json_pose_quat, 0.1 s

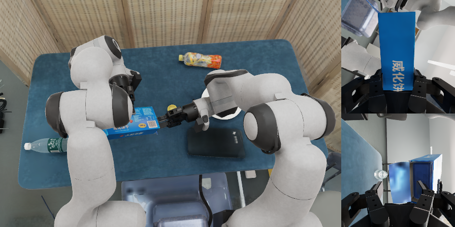R 384 104 161, -38 93 1, 1 0 100, 60. L 378 218 250, -93 -37 0, 18 -44 88, 42. Camera -16 55 1151, 41 1 -91, 4 -100 1
{"right": {"position": [0.384, 0.104, 0.161], "rotation": [0.139, 0.134, -0.692, -0.695], "gripper": 0.060}, "left": {"position": [0.378, 0.218, 0.250], "rotation": [0.471, 0.664, -0.242, -0.528], "gripper": 0.042}}

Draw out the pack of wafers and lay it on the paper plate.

{"left": {"position": [0.378, 0.217, 0.271], "rotation": [0.436, 0.679, -0.190, -0.559], "gripper": 0.002}}
